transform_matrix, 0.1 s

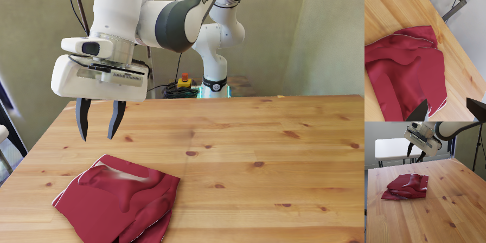R 680 -361 172, 38 -25 -89, 60 -66 45, 59. Camera 1100 -178 488, -82 0 -57, 3 100 -4
matrix: 0.700 0.604 0.381 0.680 0.707 -0.661 -0.252 -0.361 0.100 0.446 -0.889 0.172; gripper: 0.059

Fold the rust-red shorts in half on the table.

matrix: 0.703 0.603 0.377 0.682 0.705 -0.663 -0.254 -0.362 0.097 0.444 -0.891 0.170; gripper: 0.060
